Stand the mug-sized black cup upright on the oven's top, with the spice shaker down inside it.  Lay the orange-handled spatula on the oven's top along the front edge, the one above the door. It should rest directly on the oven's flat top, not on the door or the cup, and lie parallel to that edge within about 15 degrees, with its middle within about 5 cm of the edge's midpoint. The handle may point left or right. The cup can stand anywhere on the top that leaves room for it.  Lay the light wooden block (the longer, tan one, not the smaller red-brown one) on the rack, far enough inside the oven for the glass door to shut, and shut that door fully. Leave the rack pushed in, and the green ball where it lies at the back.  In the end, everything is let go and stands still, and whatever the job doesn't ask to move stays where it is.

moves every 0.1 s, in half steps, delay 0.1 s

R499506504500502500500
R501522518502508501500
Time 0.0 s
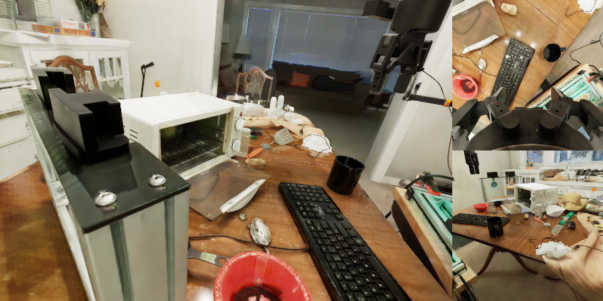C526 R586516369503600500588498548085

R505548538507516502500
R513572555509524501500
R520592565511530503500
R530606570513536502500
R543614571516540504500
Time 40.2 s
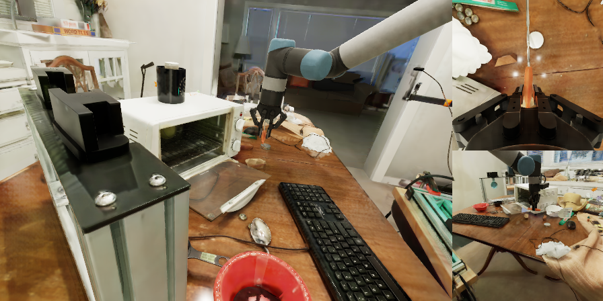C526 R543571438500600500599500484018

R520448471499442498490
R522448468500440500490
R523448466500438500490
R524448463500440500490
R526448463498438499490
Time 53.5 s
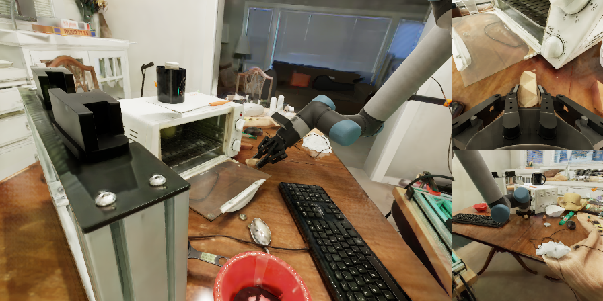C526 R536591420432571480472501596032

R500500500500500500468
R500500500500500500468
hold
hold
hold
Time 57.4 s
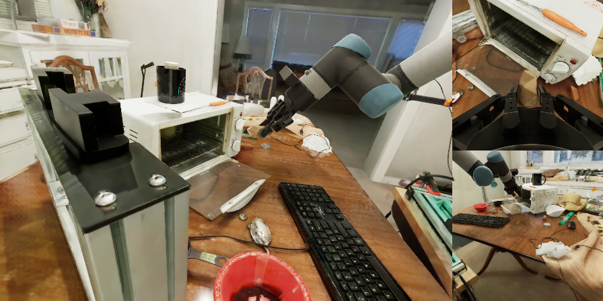C526 R531556404442580514508488599032

R400532510512540517490
R399532497510540524490
R402530486507540531490
R411528475504538534490
R423528467503536537490
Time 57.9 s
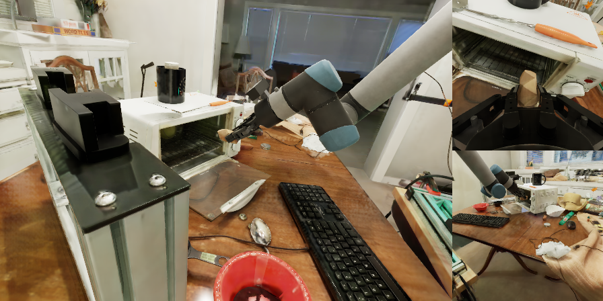C526 R509563405437567539541486590032

R438526460500530535490
R453522462499524532490
R467516466497518526490
R481510479497512518490
R491506490498506507490
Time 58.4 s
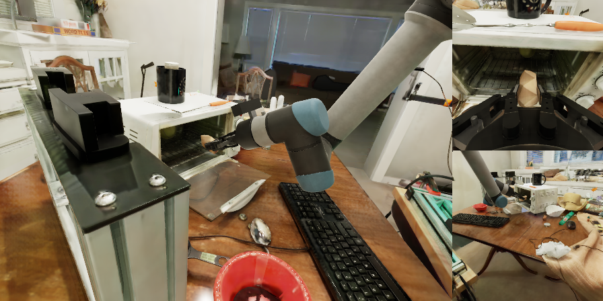C526 R497567397432551553561499580032

R497502497
hold
hold
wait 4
R490504507
R482506516
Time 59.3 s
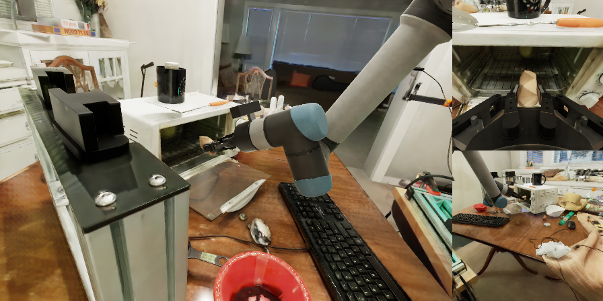C526 R496568396432550553562500579032

R475508520
R475508522
R482508516
R482510518
R481510518
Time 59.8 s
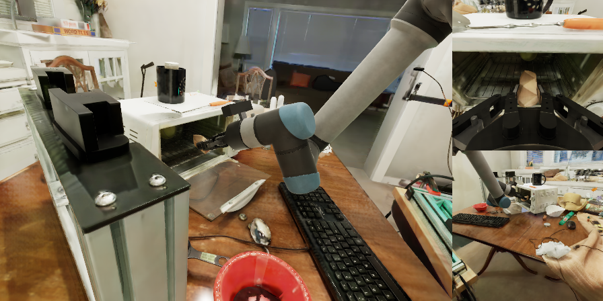C526 R491569400432550553562500579032

R476512524
R478512523
R484510517
R484512517
R484516517
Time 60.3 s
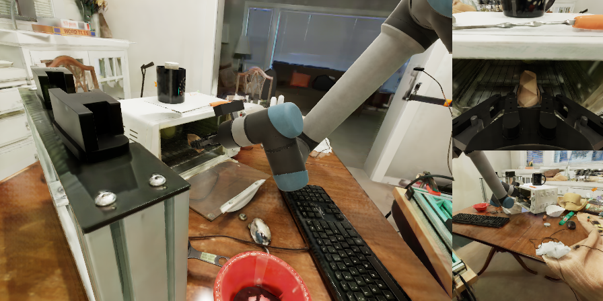C526 R486570404432550553562500579032

R484516517
R493514511
R500512506
R503510503500500500520
R501506504500500500520
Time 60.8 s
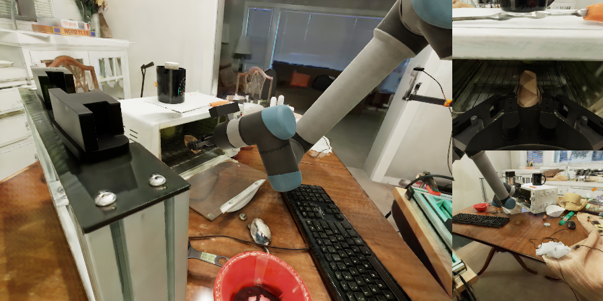C526 R484572405432550553562500579032

R501506504500500500520
R501506504500500500513
R503506503
R503504503
R502502501
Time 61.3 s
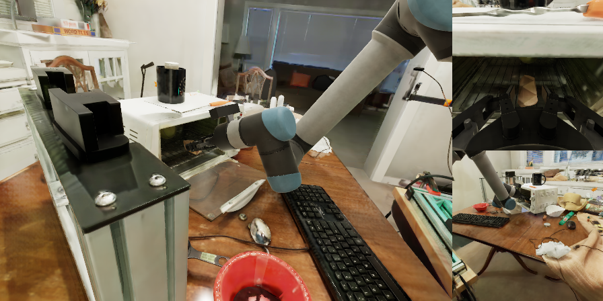C526 R484573406432550553562500579052

hold
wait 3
R505496496
R510492493
R512488490
R512486490
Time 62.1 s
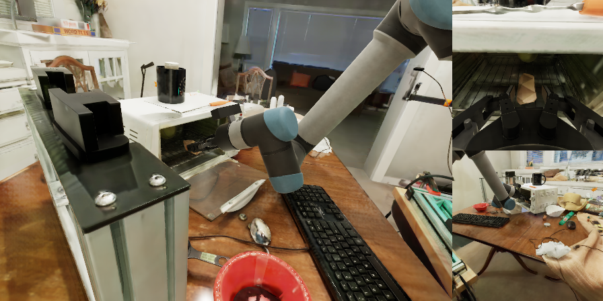C526 R486573405432550553562500579052

R509486489
R507486489
R505486490
R506486492
R506486492
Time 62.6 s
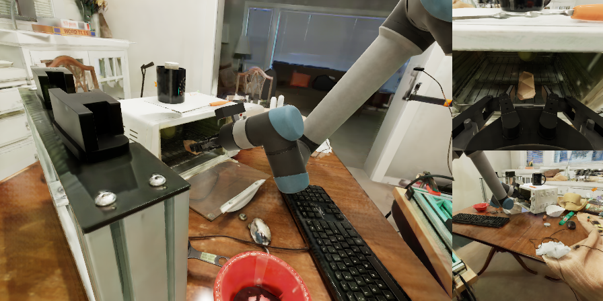C526 R488572404432550553562500579052

R504486493
R504486493
R504486493
R502488493
R500488494
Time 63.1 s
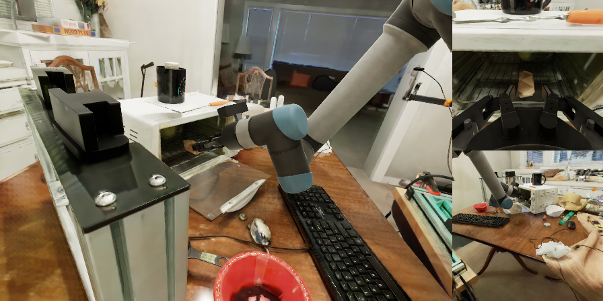C526 R489571403432550553562500579052

R504482493
R507474489
R505478490
R500486494
R499492496
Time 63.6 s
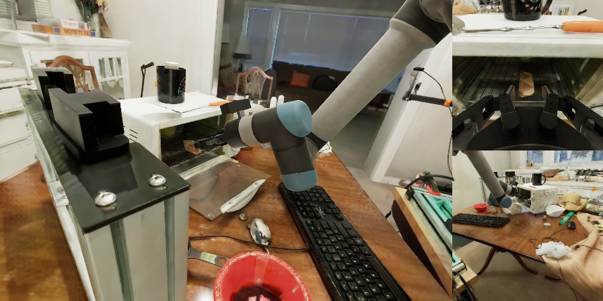C526 R491568402432550553562500579052

R499492496
R499494498
hold
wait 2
R512504498
R545512490499500496500
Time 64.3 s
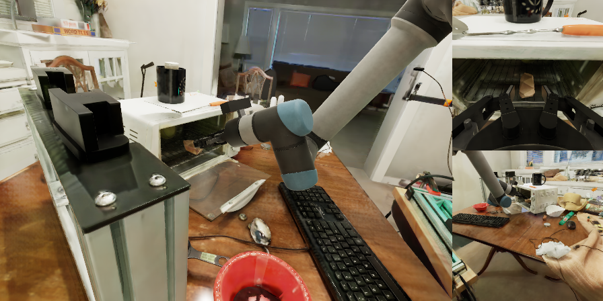C526 R491567401432550553562500579052

R592524480498500494500
R635528469496500493500
R661528459496500495500
R665518452496500495500
R654510451496500495500
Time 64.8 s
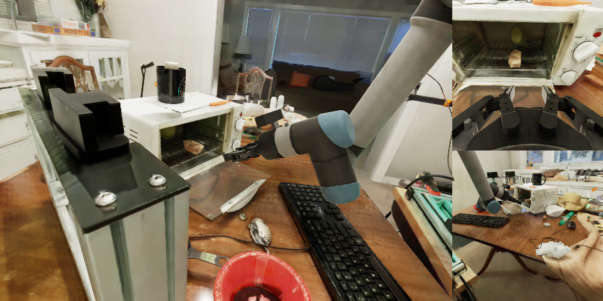C526 R516573394434554552562499579052

R624502456496500495500
R583498470
R536498487
R508498500
hold
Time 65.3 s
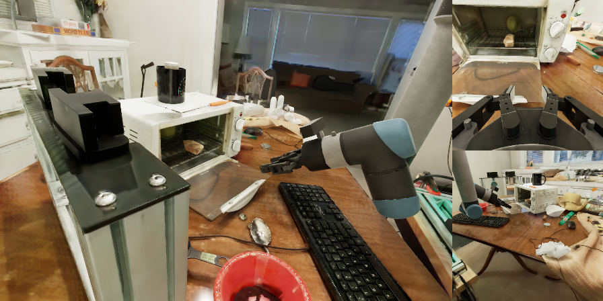C526 R538574386436557551562499579052

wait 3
R521524500493500492500
R560566492483500478500
R576580487477500473500
R549550489485500484500
R515516495494500495500
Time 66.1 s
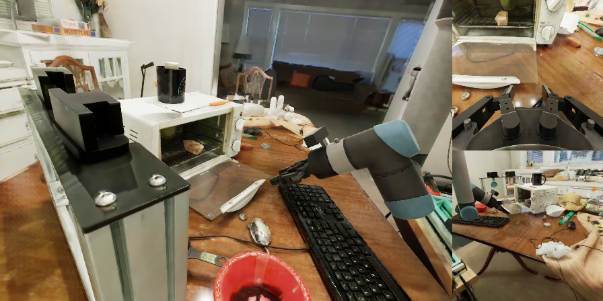C526 R547583385443568545561500579052

hold
hold
hold
hold
R495510506500500500460
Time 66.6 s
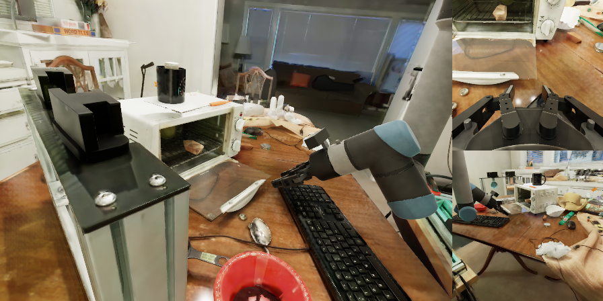C526 R548584385443569544561500579052

R486518510500500500460
R482524516500500500460
R483522513500500500466
R483520513500500500481
R481518514500500500491
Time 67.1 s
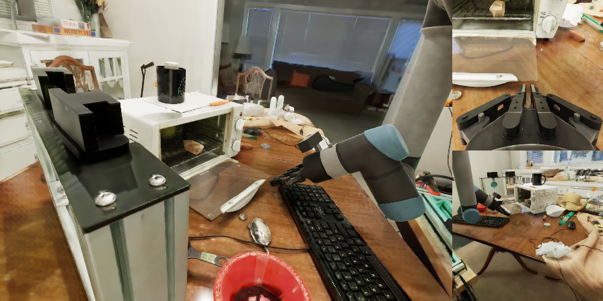C526 R545588387443569544561500579005

R483514513
R488512510
R495494504503500503500
R497480503504500505499
R498468501507500508499
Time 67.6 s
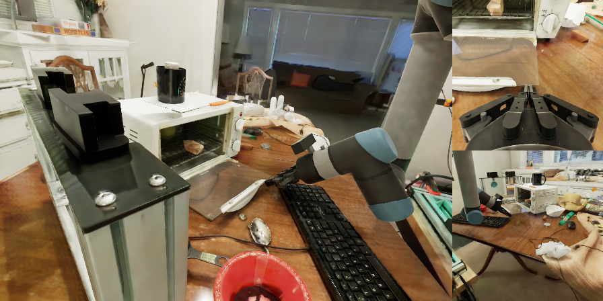C526 R542589389443568545561500579001

R495466504507500508499
R493464504507500510499
R492464507507500510499
R490462507507500510499
R490462507509500510499
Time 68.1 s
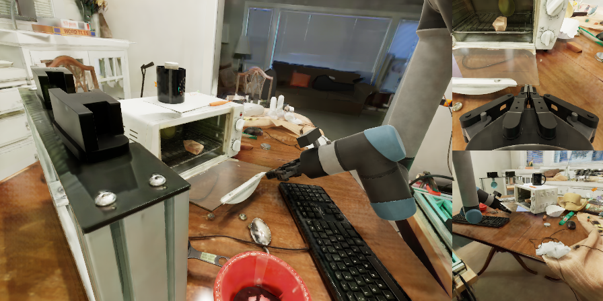C526 R541583390438563548562500579001

R490462507507500510499
R486464510507500508499
R483466512
R481466514
R481466514
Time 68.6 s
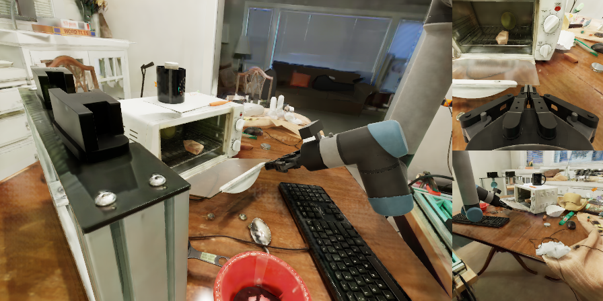C526 R539576391436558550562500579001

R481466514
R481466514
R481466514
R483470513
R481472514
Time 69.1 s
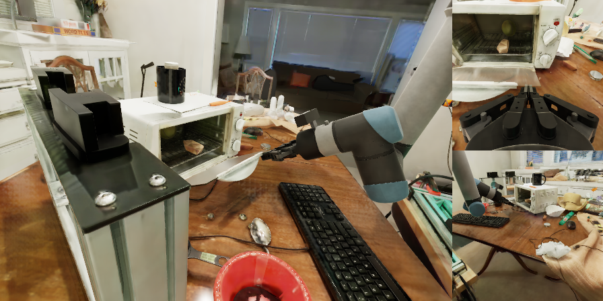C526 R536570394436558550562500579001

R478474517
R477474520
R475474520
R477476520
R475474520
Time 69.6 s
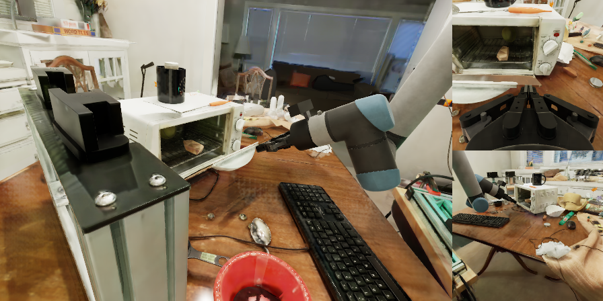C526 R531566397436558550562500579001

R476476518
R481478514
R480482517
R476484518
R471484521
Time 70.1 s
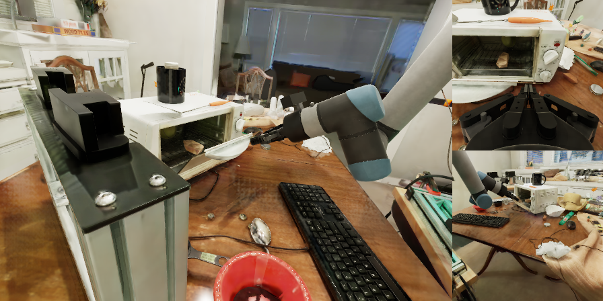C526 R527562401436558550562500579001

R473484521
R475486520
R477488520
R478490517
R481492514
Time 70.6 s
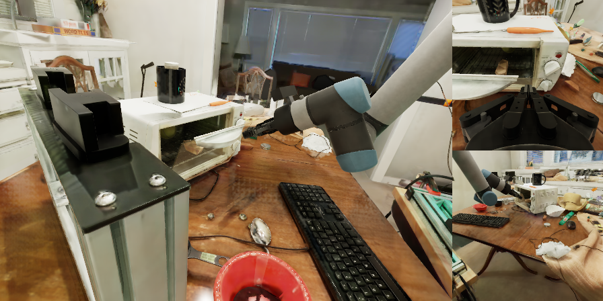C526 R521559405435557550562500579001

R483494513
R483498513
R483498513
R485500511
R488500510
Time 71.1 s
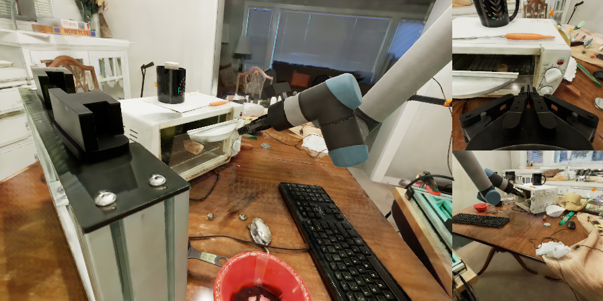C526 R518558408435557551562500579001

R488500510
R490500509
R490502509
R492502507
R492502507
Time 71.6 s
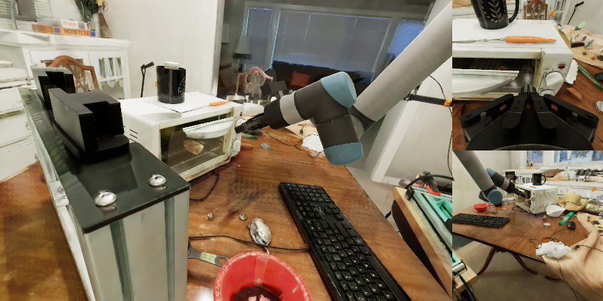C526 R516558410435557551562500579001

R492502507
R492502507
R494502506
R495502504
R495502504
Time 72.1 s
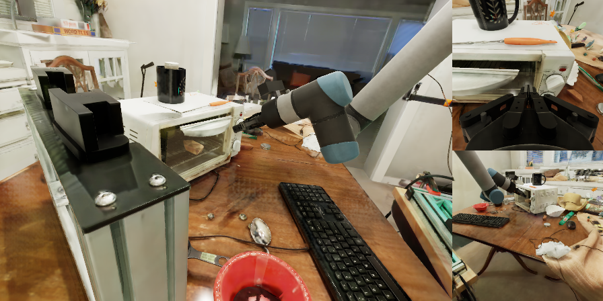C526 R514558411435557551562500579001

R495502506
R494502506
R494502506
R494502506
R495502504
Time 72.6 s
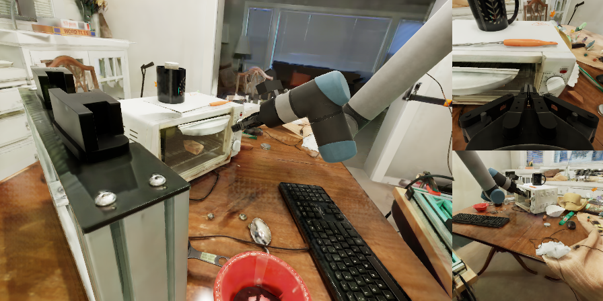C526 R513558411435557551562500579001

R495502504
R495502504
R495502504
R497502503
hold
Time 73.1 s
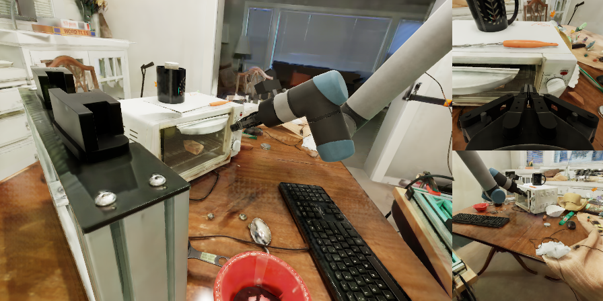C526 R513558412435557551562500579001

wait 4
R508498493
R517496487
R524494482
R521494485
R519486486500500500540
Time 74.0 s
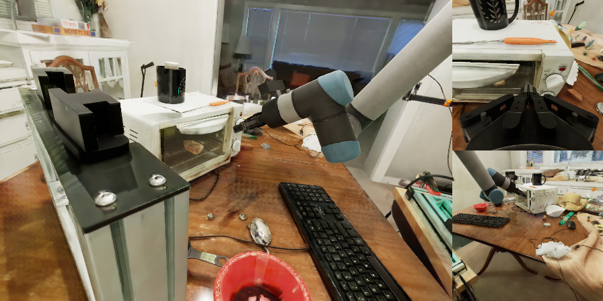C526 R515558410435557550562500579001

R517478487500500500540
R519470486500500500540
R519472486500500500540
R518472484500500500540
R518472484501500502540
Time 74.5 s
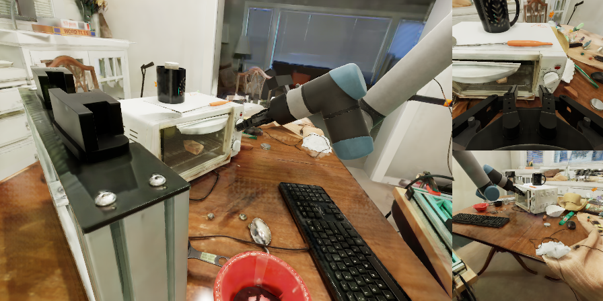C526 R519554407436558550562500579047

R518472484501500502532
R514480490500500500519
R507488496500500500507
R504494499
R501496498
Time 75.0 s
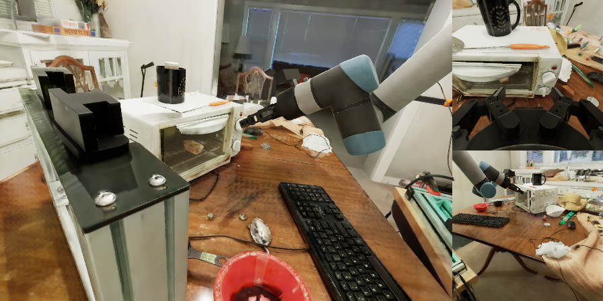C526 R522550405436558550562500579085

hold
hold
hold
hold
hold
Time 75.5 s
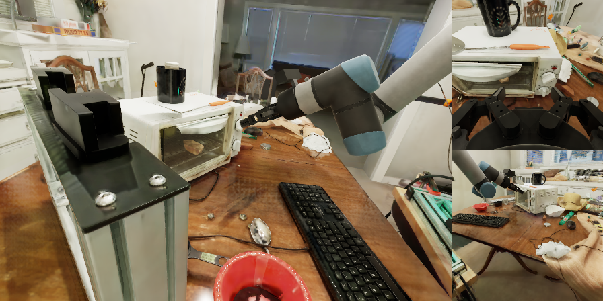C526 R522550405436558550562500579085

hold
hold
hold
hold
hold
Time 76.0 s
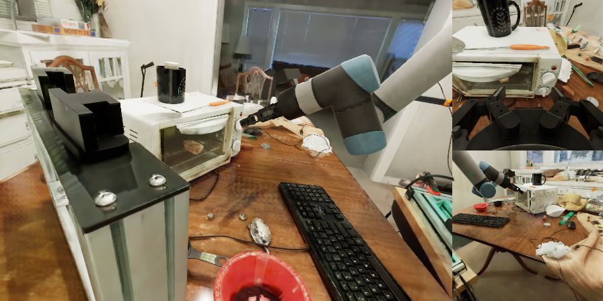C526 R522549405435557550562500579085

hold
hold
hold
hold
hold
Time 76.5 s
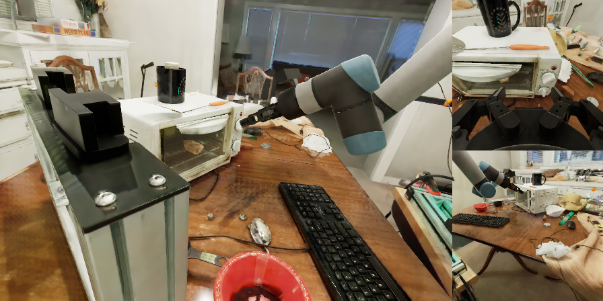C526 R522549405435557550562500579085

done
